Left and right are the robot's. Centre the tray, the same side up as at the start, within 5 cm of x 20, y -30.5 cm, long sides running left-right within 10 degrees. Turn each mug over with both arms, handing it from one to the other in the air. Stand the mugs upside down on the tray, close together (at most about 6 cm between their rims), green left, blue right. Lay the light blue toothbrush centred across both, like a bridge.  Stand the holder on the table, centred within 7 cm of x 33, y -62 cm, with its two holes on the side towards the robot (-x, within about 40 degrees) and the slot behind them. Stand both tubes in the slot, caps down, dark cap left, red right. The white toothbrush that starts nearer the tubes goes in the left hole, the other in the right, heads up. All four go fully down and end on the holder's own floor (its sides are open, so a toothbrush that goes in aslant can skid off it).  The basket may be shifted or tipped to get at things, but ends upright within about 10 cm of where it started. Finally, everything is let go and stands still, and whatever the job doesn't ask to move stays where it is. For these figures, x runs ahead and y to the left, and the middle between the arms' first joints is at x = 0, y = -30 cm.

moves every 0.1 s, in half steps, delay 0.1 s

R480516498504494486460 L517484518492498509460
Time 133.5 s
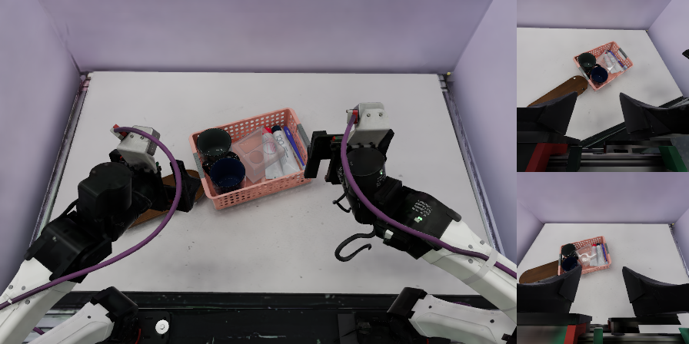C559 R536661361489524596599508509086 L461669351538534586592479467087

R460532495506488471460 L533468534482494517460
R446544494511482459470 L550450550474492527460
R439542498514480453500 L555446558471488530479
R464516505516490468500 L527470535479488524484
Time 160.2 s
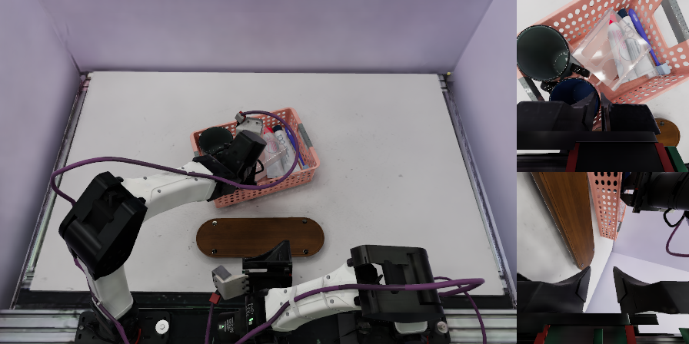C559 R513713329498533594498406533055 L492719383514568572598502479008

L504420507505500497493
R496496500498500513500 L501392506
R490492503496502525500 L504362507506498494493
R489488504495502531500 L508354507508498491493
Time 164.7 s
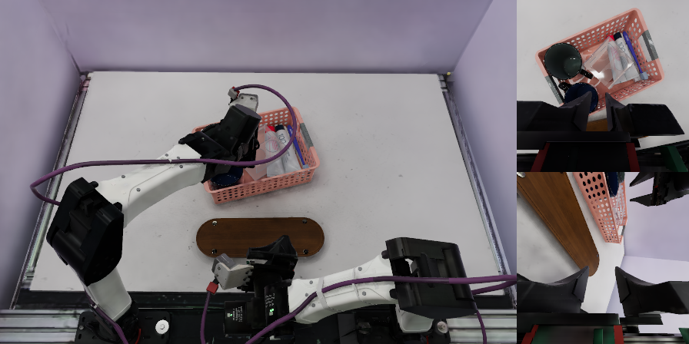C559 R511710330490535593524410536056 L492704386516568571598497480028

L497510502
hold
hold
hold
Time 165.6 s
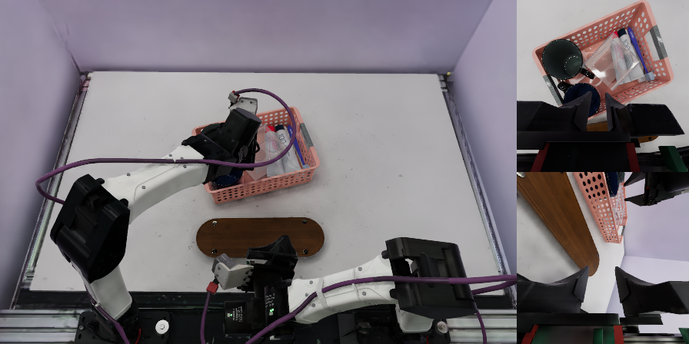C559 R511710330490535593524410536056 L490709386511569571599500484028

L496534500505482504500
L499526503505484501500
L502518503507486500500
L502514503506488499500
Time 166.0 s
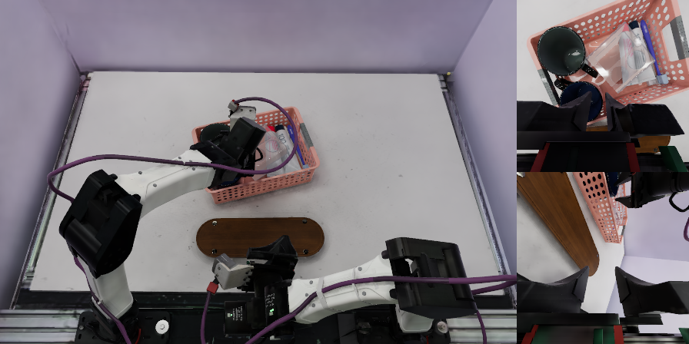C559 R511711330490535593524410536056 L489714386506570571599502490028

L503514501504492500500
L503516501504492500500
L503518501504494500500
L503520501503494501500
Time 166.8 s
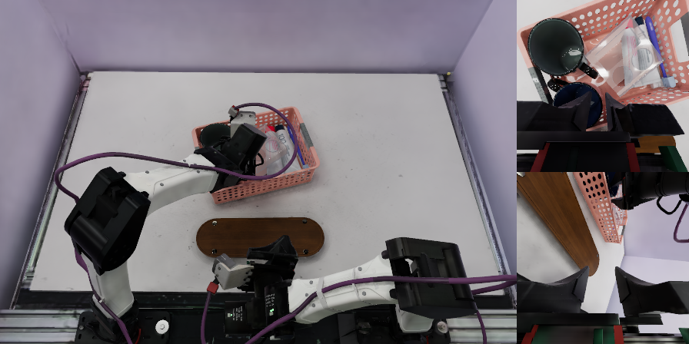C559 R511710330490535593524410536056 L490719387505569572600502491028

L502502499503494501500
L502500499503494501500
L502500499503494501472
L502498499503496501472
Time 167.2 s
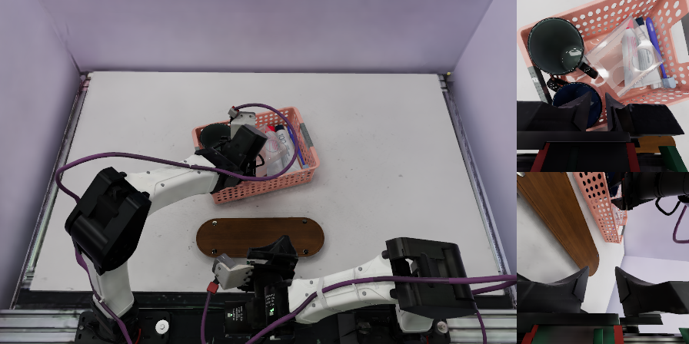C559 R511710330490535593524410536056 L490719386504569573600502492018

L500498500501498502482
L501498502500500500492
L501498502500500500492
L501498502500500500492
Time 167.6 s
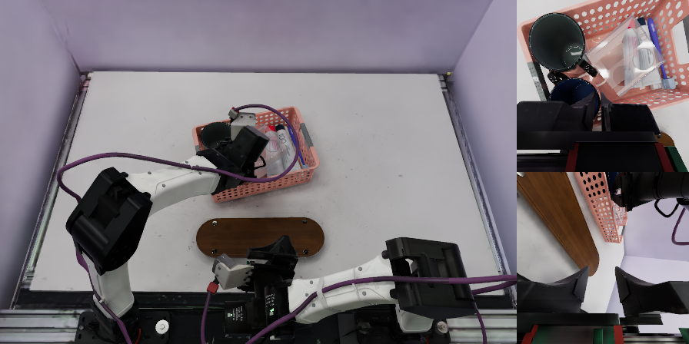C559 R511710330490535593524410536056 L490719386503568573600502494009

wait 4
L504488507503500501492
L507478512504500500492
L509464516506500499492
L510450517508500498492
L509432516508500498492
L509412516509500495492
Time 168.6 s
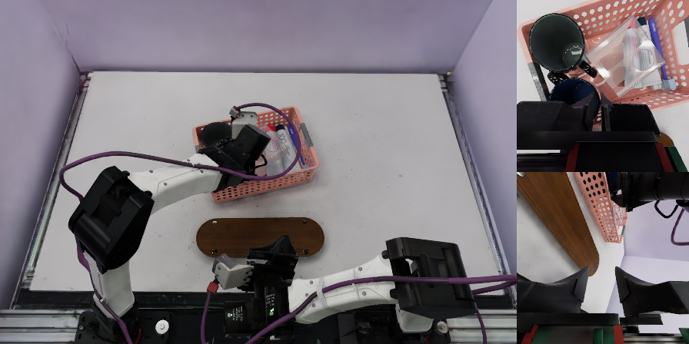C559 R511710330490535593524410536056 L490718387502570572600503494009

L509398516510500494492
L509390516510500494492
L509372511509502492492
L507356508509502492492
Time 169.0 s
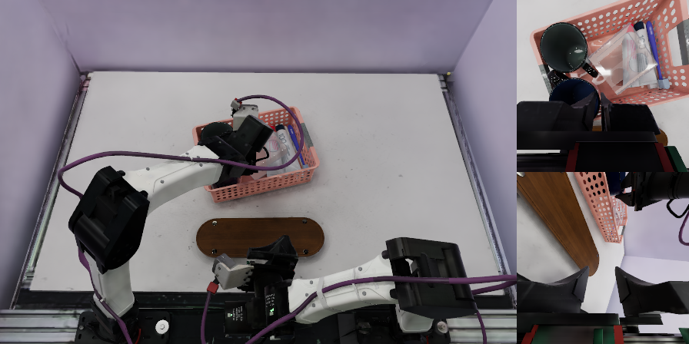C559 R511710330490535593524410536056 L490709387500571570600505495009

L506366506511502491492
L498368501502496483492
L490374494491492477492
L482380489478486471492
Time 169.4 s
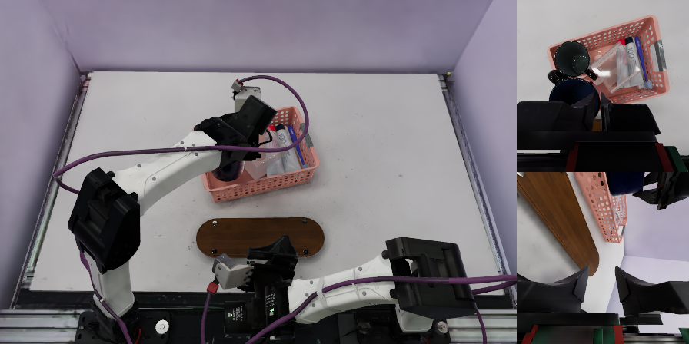C559 R511710330490535593524410536056 L492697388502572570600502495008

L481394488470480464492
R497492506495498515500 L475430485463478464492
R492486514490496531500 L475466477455478466492
R488480519485496546500 L482486469449480465492
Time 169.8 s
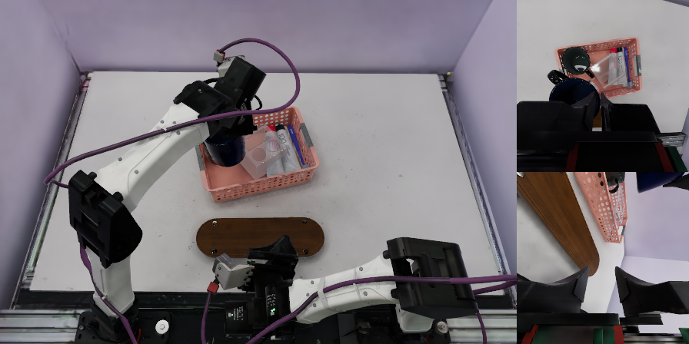C559 R512710330488535593527411537056 L490682390506578562599486507008

R478478522480494553500 L487484470452480461492
R466482522477492555500 L493476472455478459492
R462490518476490554500 L495470471456478456492
R459492517476488554500 L497468471458478455492
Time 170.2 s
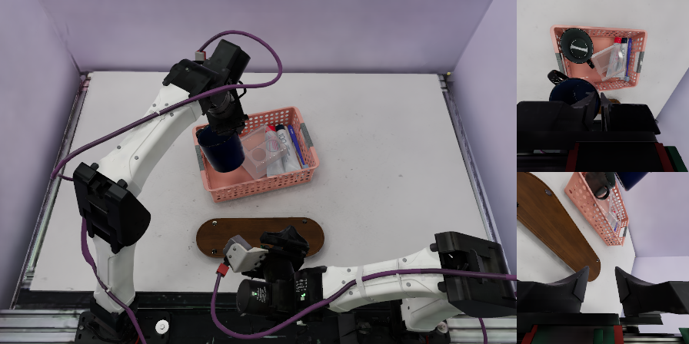C559 R513705335478536591551425542056 L487682390513589544593474525008

R458490515477486555500 L498472473457478453492
R458488515475484556500 L499476470455478454492
R456482516476484558500 L502474471455478454492
R453480515477484560500 L506472471456478452492
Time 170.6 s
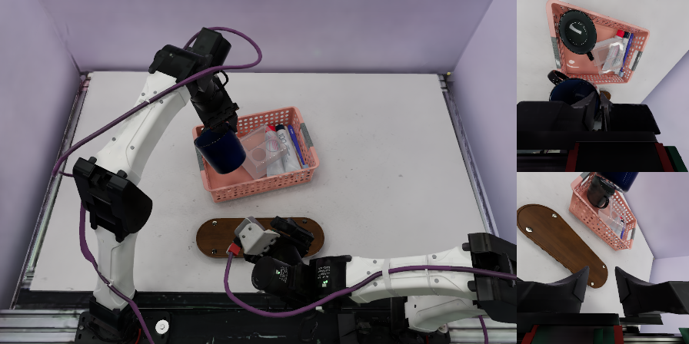C559 R512702339468537587567444549056 L485682390522593529584467542008

R450480513477482560500 L508470470456478452492
R450480510475482561500 L507468468455478450492
R449476511476482562500 L508466470455476447492
R449472511476482567500 L511466471455476447492
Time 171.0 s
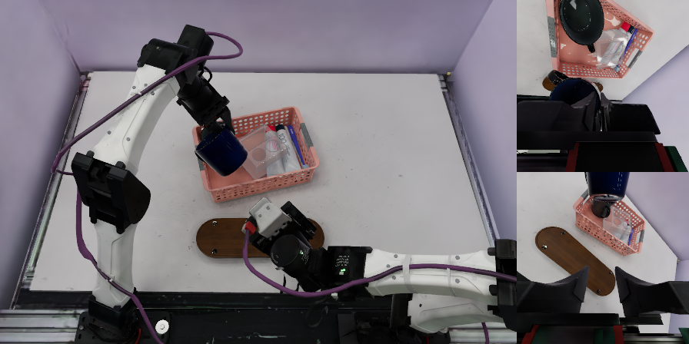C559 R510700342459536584576463553056 L483683390531593518574464556008

R449472511476482567500 L512466470454476445492
R448468510477482569500 L513470467452478445492
R445464509479480568500 L513470467449478444492
R447460508480480569500 L515466470451476443492
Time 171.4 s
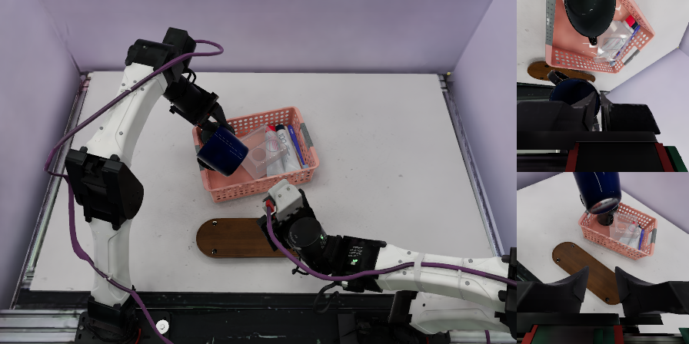C559 R508699346449532580582488556056 L481684390544590507560465571008

R448456510480480569500 L514462473452476442492
R449452509481480571500 L516464472451474440492
R449446509482480573500 L517456474453474439492
R451446508484480572500 L516448477455472438492
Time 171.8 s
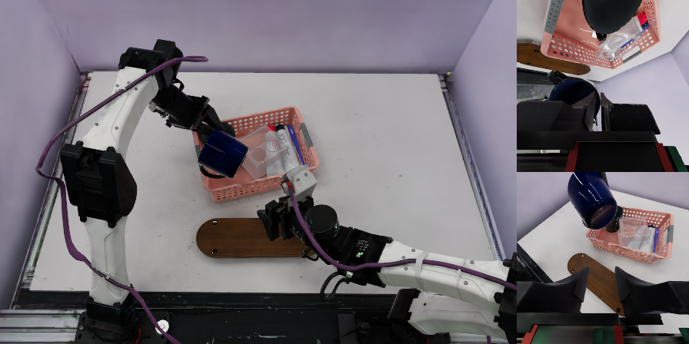C559 R506696350440523577580519556056 L479689390558581495544474586008

R451444508484480572500 L516434479458472436492
R452446509485478569500 L513428479459472434492
R452448509485478569500 L513420479461470433492
R457448509485478569500 L511414480461470433492
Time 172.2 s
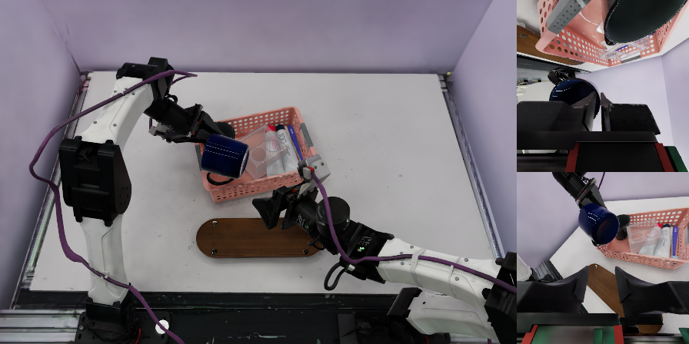C559 R503693353436513575572542555056 L478694389569572490530485594008

R459446505487480565500 L512408481465472435492
R465448499492480553500 L513404486472478440492
R468448497496482549500 L511406487476480442492
R473452497496482544500 L508406486478480446492
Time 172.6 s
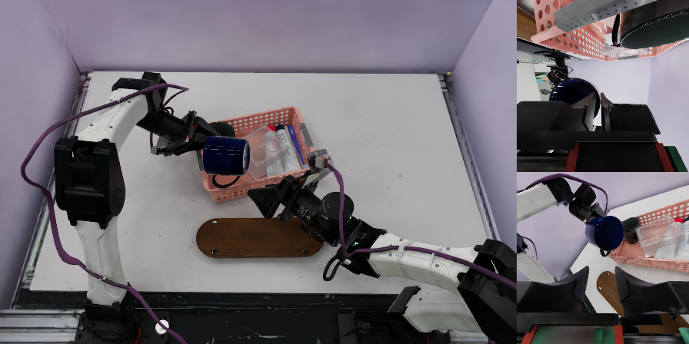C559 R500689355432503574559562552056 L478695389579561489517495598008

R475460501495484542500 L504408484475480445492
R478466499496484537500 L503406485479482448492
R481470495500484528500 L500408488474480443492
R483472491502486520500 L498412489469478439492
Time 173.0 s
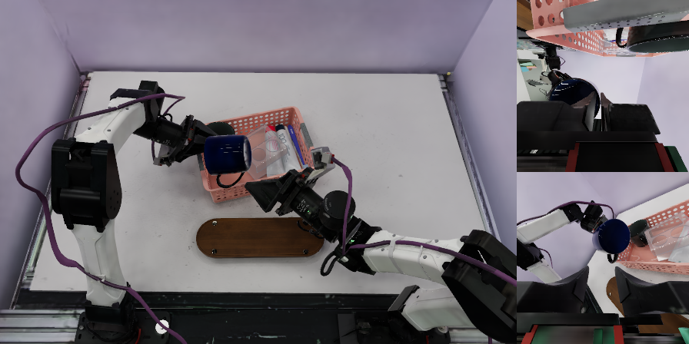C559 R499687357432496573549572549056 L478695389584553492508503600008

R485476490505486513500 L499410487474482443492
R485482490506488510500 L498406489483488450492
R485486490505488509500 L500398493493494456493
R487488489504488507500 L500400488496498458492
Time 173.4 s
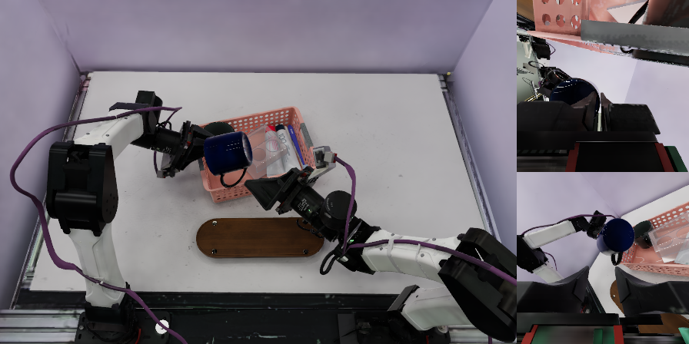C559 R499685357431493572546573550056 L478696389589546495500512599008

R488492491503488505500 L498404485497500463493
R492492493504492502500 L498408480497500463493
R495494496504494502500 L498414480498502464493
R496496498 L502426480497504467493
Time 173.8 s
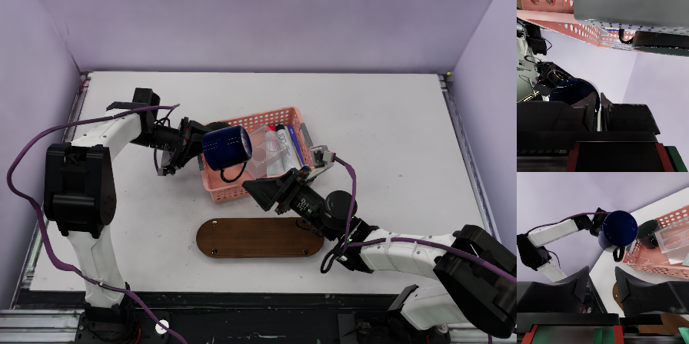C559 R497685356428491569542574553056 L477691389591542497498511599008

L505448485496504472493
L506468490493504476493
L505478493494504482493
R502502503 L504482495496504486493
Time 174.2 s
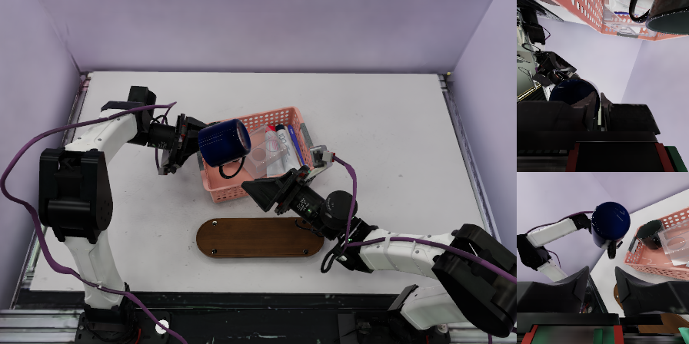C559 R497684355427490568540573554056 L477686387594533496500512599008

L503488498498502489493
L502494499499502494493
hold
L501504502
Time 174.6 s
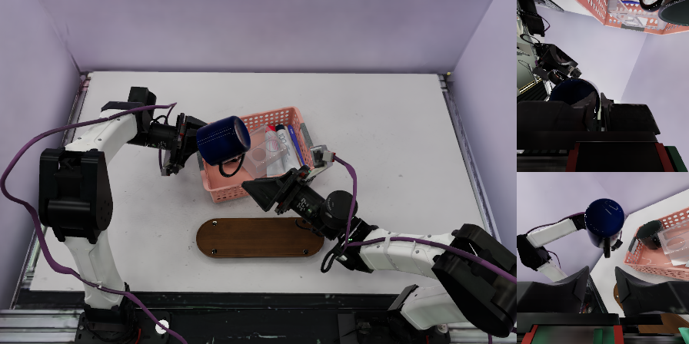C559 R497684356428490568541573554056 L477684387595529495502513599008

L501506502
L501506502
L499506503
L499506503
L499506503
L500506504
L500506504
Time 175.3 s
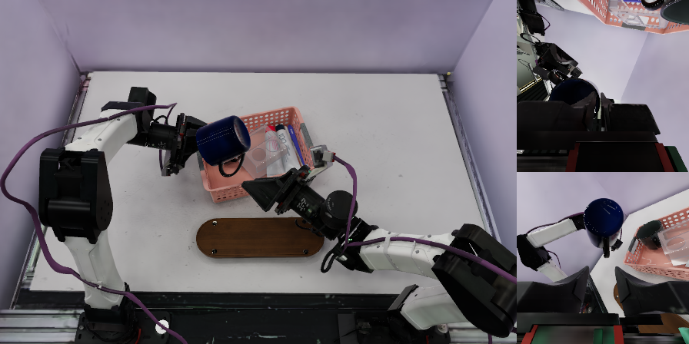C559 R497684356428490568541573554056 L477684387595529494502514599008

L500504504
hold
hold
hold
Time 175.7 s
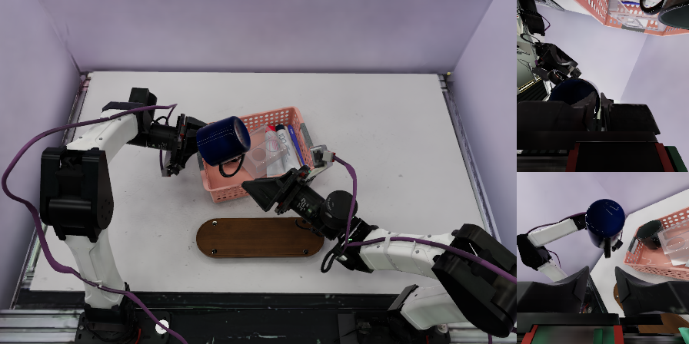C559 R497684356428490568541574554056 L477684387595529494502514599008

hold
hold
hold
R489506518508494507500
R481514534519488512500
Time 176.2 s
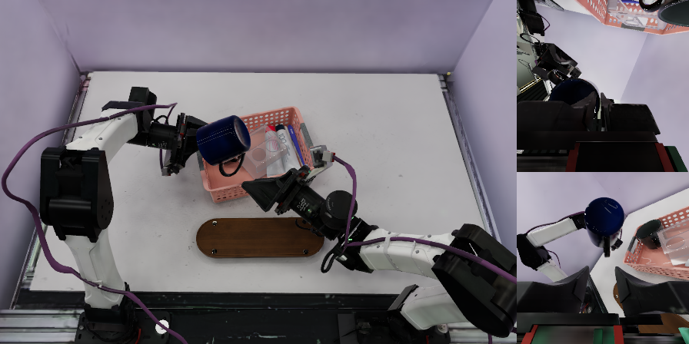C559 R497685356428490568541574554056 L477684387595529494502514599008

R469506541520488514500
R462474534523488516500
R467428510525488520500
R469414506525490520500
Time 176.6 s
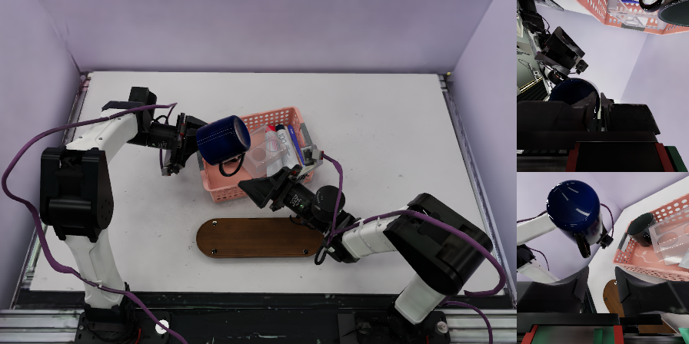C559 R493692364426489566539573556056 L477684387595529494502514599008

R473440506517494513500
R473460509511496507500
R476472507508496507500
R479476503507496505500
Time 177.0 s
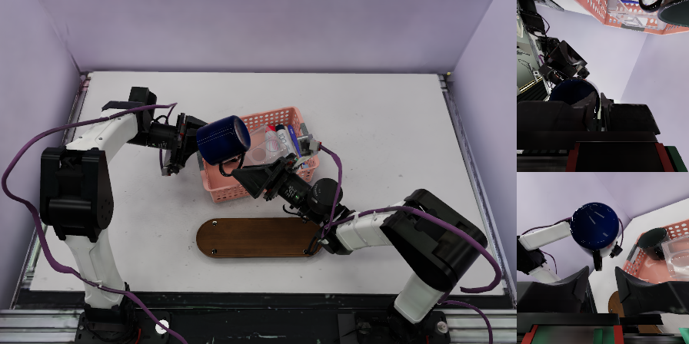C559 R490687366426483565535572560056 L477684387595529494502514599008

R480480505506496503500
R477478504506496503500
R476476507506498503500
R475482505504498502500
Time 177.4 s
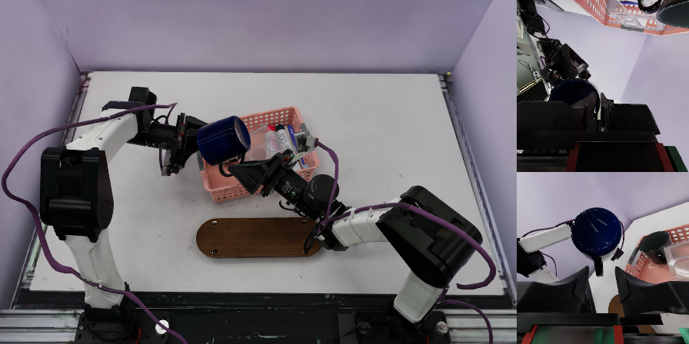C559 R489685368426481564535571561056 L477685387595530494502513599008

R479488503
R483490498
R485492495
R487492494
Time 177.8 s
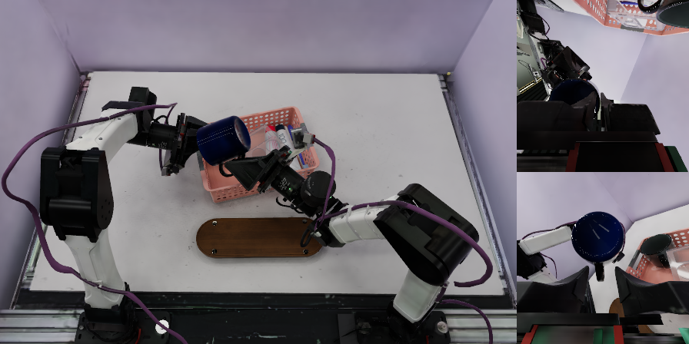C559 R487685369426481564534571561056 L477685387595530494502513599008

R487490494
R487490494
R490492494
R494496497
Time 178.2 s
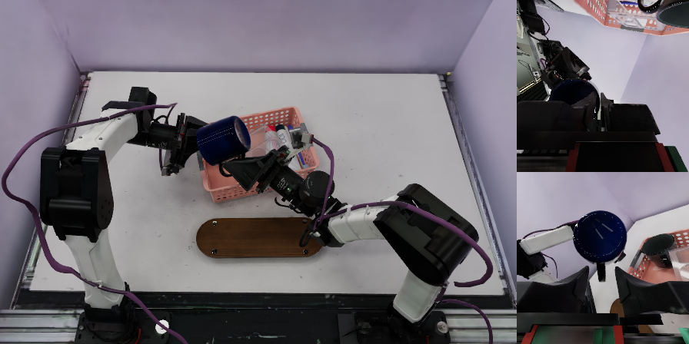C559 R486684368425480563533571562056 L477685387595530494502513599008

hold
hold
R501498502502500499460
R501498502502500499460
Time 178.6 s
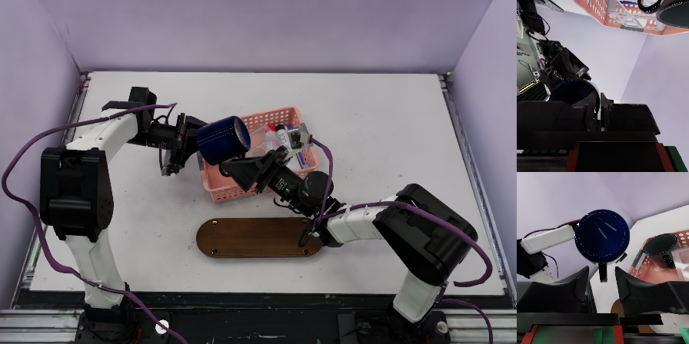C559 R486684368425480563533571562046 L477685387595530494502513599008

R501498502502500499460
R502498499502500499482
R501496497501498502487
R501494497500498504488
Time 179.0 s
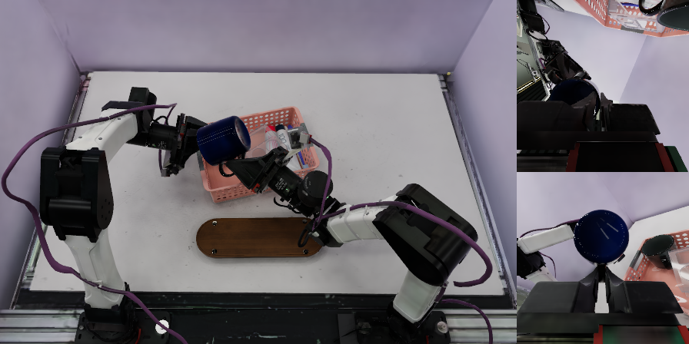C559 R486685368425481564535570562013 L477685387595530494501515599008

R501494497499498503488
R501494497499498503488
R501494497
R501494497
R501496497
R500496496
R498496497
R498496497
R500496496
R500496496
R498496497
R501496497
R501496497
R499496498
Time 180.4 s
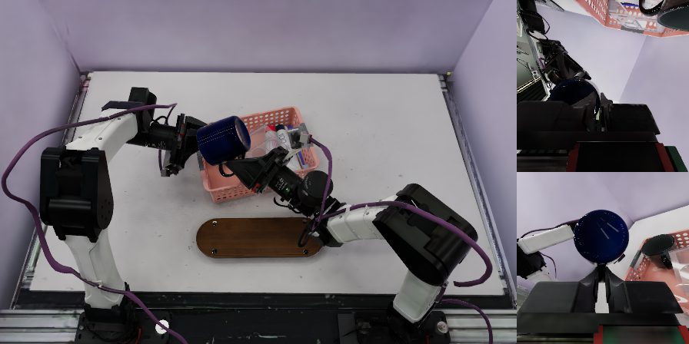C559 R486684368425481564535571562013 L477685387595530494501515599008

R499496498
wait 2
L500498500503500498521
L500498500503500498521
L500500500502500499519
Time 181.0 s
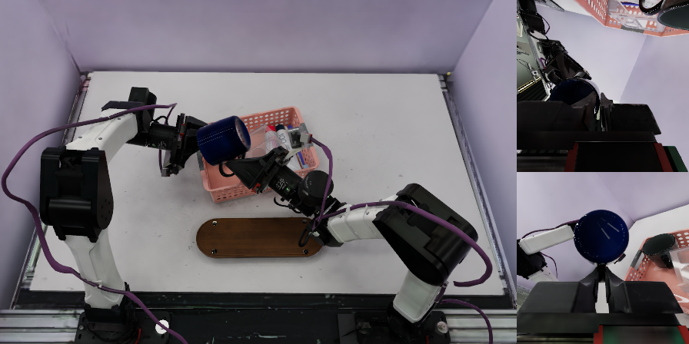C559 R486685368424482562532572561012 L477684388596528495502511599027

R503494505507504500490 L499508498495500503500
R503494505506506499490 L500508496491498505500
R503494505506506499490 L500508496491498505500
R503494505506506499490 L499508498491498505500
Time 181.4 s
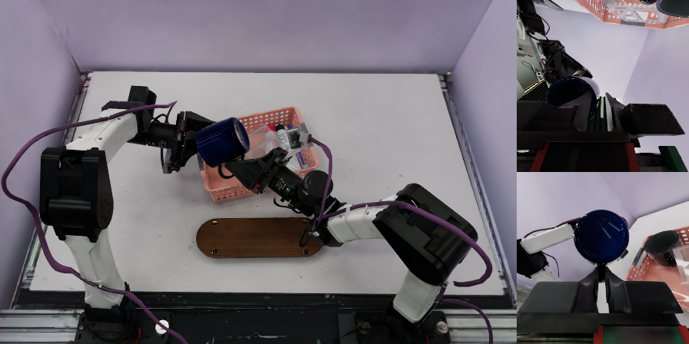C559 R486685368424482562532573561012 L477683388596528495503509600028

R505494504506504499490 L499508498491498505500
R504496502504504500490 L499510498491498505500
R501496502 L472520495493498504500
R501494502 L443530494496500505500
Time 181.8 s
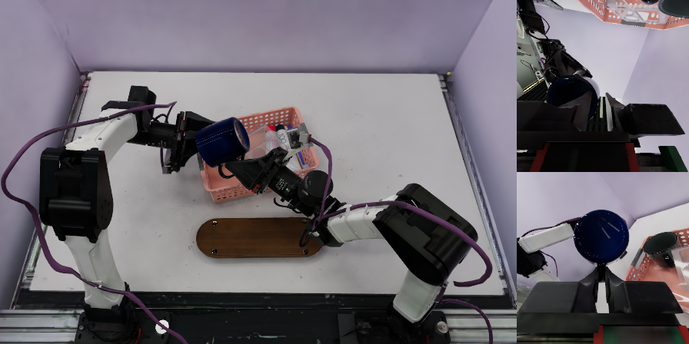C559 R486685368424482562534571562012 L477683387596528494502512599028

R501494502 L442530496
R524486498502502499490 L443538498505504504500
R546478496501504495490 L456548488508510507500
R553482481500508479490 L474546483519518510500
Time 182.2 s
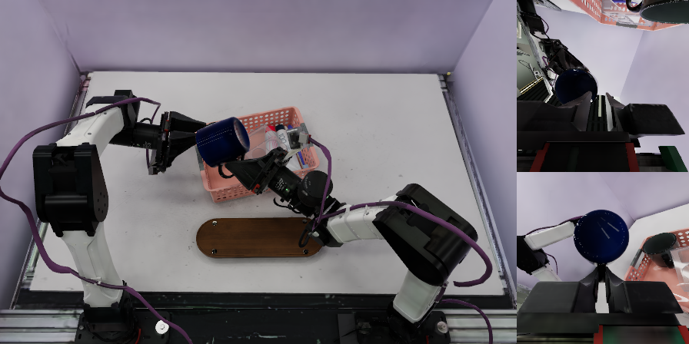C559 R486685367424483563535571562012 L468684388596528497500510600028

R553482464499512466490 L485542483530524512500
R546488452498514457490 L494536482539528515500
R543512450493516448490 L502536483543528514500
R537546448487518438490 L506536483544530516500
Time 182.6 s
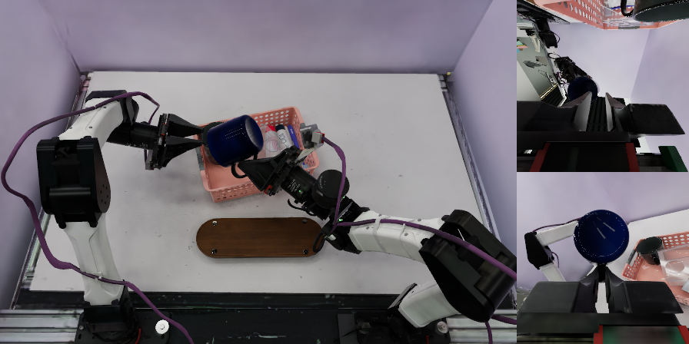C559 R494676361427488567546563562012 L467686386594533493510492599028

R540572454481520432490 L507540484546530515500
R547580457480524430490 L509540488547532517500
R552566458483524431490 L515544487547534517500
R557546458488526435490 L515544487547536517500
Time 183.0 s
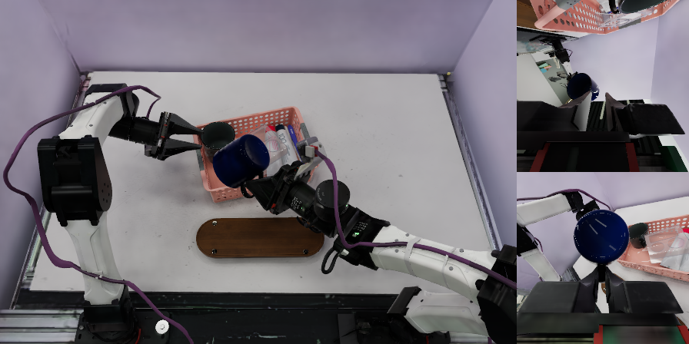C559 R499686351432517572569548554012 L468686385591541491523467592028

R561530458493524440490 L514544488547536517500
R569528455495526440490 L510544490547536517500
R576536456495526440490 L508546491547536517500
R582544455494528439490 L508546493547536517500
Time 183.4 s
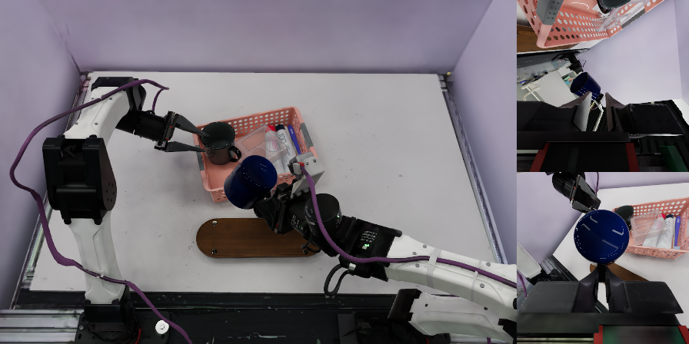C559 R504689343442532575581531549012 L469687384588547490536450579028

R587548454494530439490 L507548496547538517500
R589552458495530440490 L505548497547538517500
R588554460497532446490 L503548498547538514500
R576568479499530459490 L502548499546538515500
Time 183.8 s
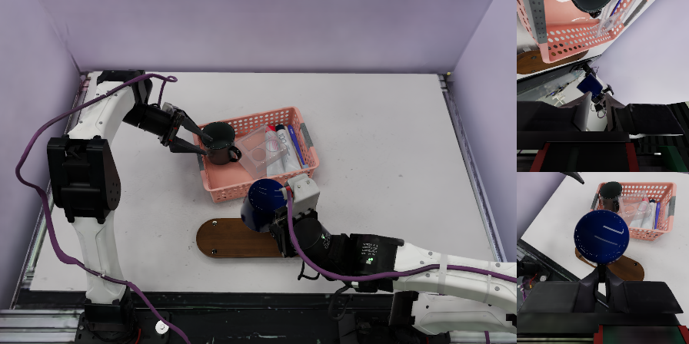C559 R511695333456547576589510545012 L471689383583554489549436559028

R563584493500526468490 L501548502543538514500
R551576508501524478490 L499544503536532514500
R545586511502520483490 L499544503530530512500
R535578512503518489490 L498544501525526511500
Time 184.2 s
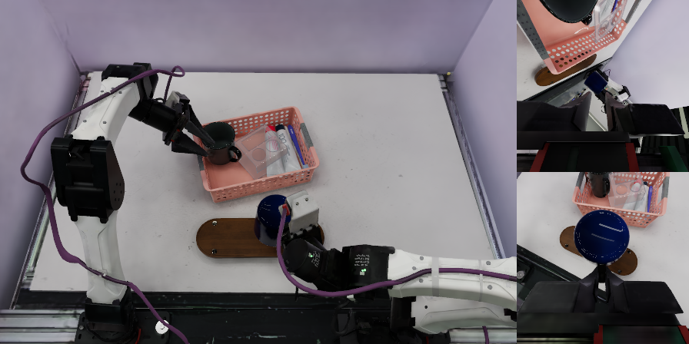C559 R516706331466553577591500541012 L472690383580559489558429539028

R524568514506516494490 L499540503523524512500
R520558514506514494490 L500540504520522511500
R520542514507514496490 L500538504515520510500
R519532512505514497490 L500536507519522510500
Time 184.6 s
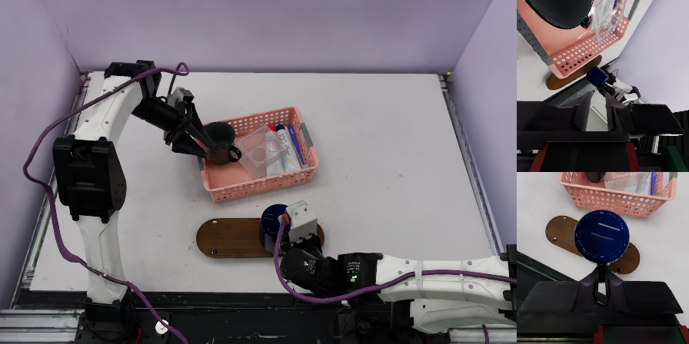C559 R516715331467554578592499540012 L472691383578562490562426526028

R521528513505514497490 L500538507520524511500
R523528512506512494490 L499538505523524512500
R526530513505512493490 L500538504520524511500
R528532512505512493490 L500538507523526512500
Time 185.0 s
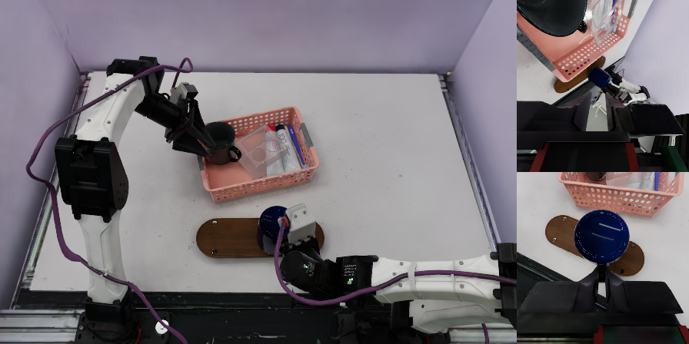C559 R515717331466553578592501540012 L472692383576565490565426515028

R528532512504512491490 L499536510528528512500
R529532511504512491490 L500538512529530511500
R529526511506512490490 L498540508520524511500
R529520511506512490490 L498538508512518509500
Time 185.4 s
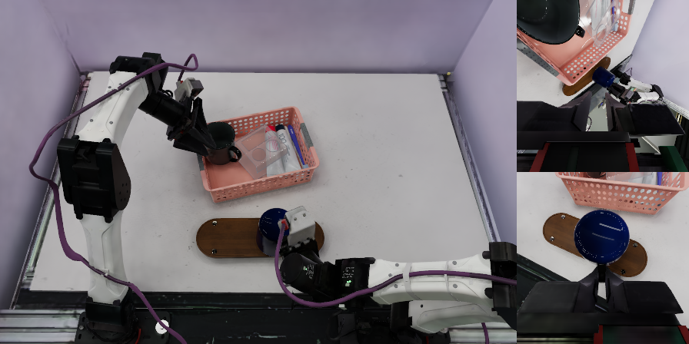C559 R515720331465552578592502540012 L472692384573567491568426500028

R529516511506512490490 L497536506507512508500
R529514511505512488490 L497536506504510507500
R531516510505512488490 L499534505502508508500
R533516509505512488490 L499534505501508506500
